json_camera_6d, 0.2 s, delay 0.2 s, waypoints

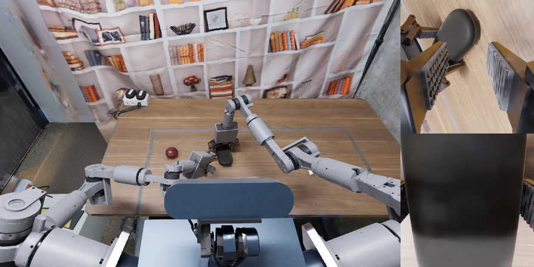R 110 85 1160, -2 59 81, 99 -11 10, 78. L 53 125 994, 42 7 90, -42 90 12, 33. Camera 917, 0 -68 -73
{"right": {"position": [0.110, 0.085, 1.160], "rotation": [-0.145, -0.804, 0.577, 0.989, -0.108, 0.098], "gripper": 0.078}, "left": {"position": [0.053, 0.125, 0.994], "rotation": [0.806, 0.429, -0.407, -0.416, 0.901, 0.124], "gripper": 0.033}}

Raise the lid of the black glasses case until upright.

{"right": {"position": [0.110, 0.074, 1.151], "rotation": [-0.148, -0.805, 0.574, 0.989, -0.109, 0.102], "gripper": 0.081}, "left": {"position": [0.055, 0.142, 1.030], "rotation": [0.808, 0.433, -0.401, -0.422, 0.899, 0.121], "gripper": 0.033}}
